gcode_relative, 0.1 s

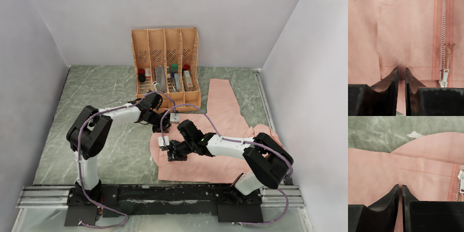R 157 -16 36, -10 75 -65, 99 11 -2, 5. L 300 -7 37, -5 -73 -68, -100 7 0, 7. Camera -169 -1 947, 52 -3 -86, -1 -100 3

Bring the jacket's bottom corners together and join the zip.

T1 G91 G1 X0.0 Y0.0 Z0.0 A0.1 B0.1 C0.2 S0.0
T2 G91 G1 X0.7 Y-1.0 Z0.5 A-0.3 B-0.2 C0.4 S0.0
